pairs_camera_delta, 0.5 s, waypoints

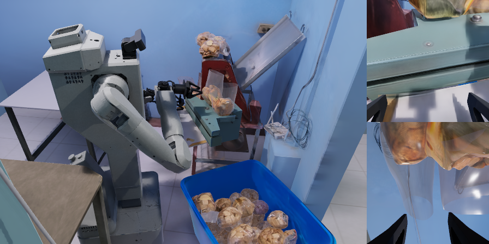R 89 -181 1552, 97 4 22, -14 -65 74, 46. L -15 -110 1721, 92 25 31, 12 58 -81, 89. Camera 952, 0 -83 -56

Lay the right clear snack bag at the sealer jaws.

R: position x=+92 y=+24 z=+7 rotation rx=-3.8 ry=+12.0 rz=+8.0 grip=-11
